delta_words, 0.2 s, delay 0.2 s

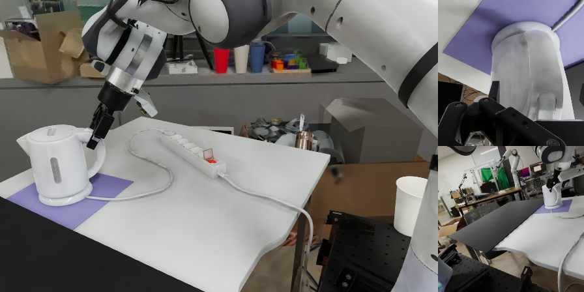R -339 385 867, -53 83 -17, 31 0 -95, 88. Camera 529, 0 42 91, 100 0 0

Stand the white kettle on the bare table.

R left 3 up 1 tipaway 0
